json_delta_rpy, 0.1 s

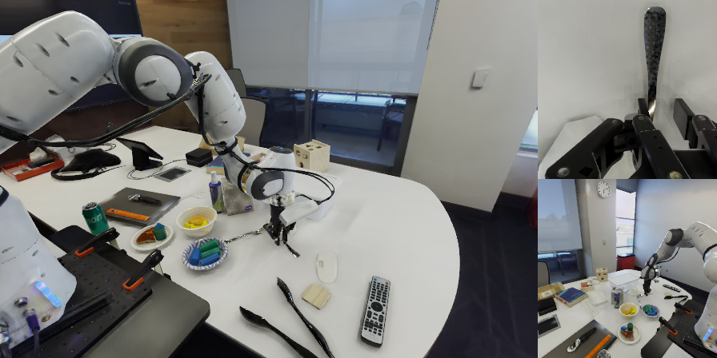R 572 -263 20, -1 2 -100, -91 41 1, 30. Camera -60 -619 642, 75 47 -46, 51 -86 -4

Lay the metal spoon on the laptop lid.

{"arm": {"position": {"x": 0.1, "y": 0.4, "z": -0.1}}}
